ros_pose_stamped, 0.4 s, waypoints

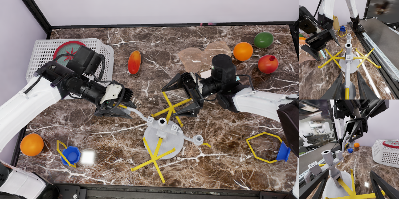R 291 -10 173, -39 92 -3, 92 38 -10, 95. L 236 108 220, -25 -80 -54, -96 29 2, 33. Camera -6 -5 850, 41 8 -91, 4 -100 -7
right_pose: {position: {x: 0.2907, y: -0.0105, z: 0.1731}, orientation: {x: -0.427, y: -0.577, z: -0.355, w: 0.598}}
right_gripper: {position: 0.0946}
left_pose: {position: {x: 0.2363, y: 0.1081, z: 0.2201}, orientation: {x: 0.528, y: -0.700, z: 0.279, w: 0.392}}
left_gripper: {position: 0.0329}

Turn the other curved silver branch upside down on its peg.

right_pose: {position: {x: 0.2905, y: -0.0104, z: 0.1733}, orientation: {x: -0.427, y: -0.578, z: -0.355, w: 0.598}}
right_gripper: {position: 0.0949}
left_pose: {position: {x: 0.2371, y: 0.1050, z: 0.2295}, orientation: {x: 0.515, y: -0.701, z: 0.294, w: 0.397}}
left_gripper: {position: 0.0337}
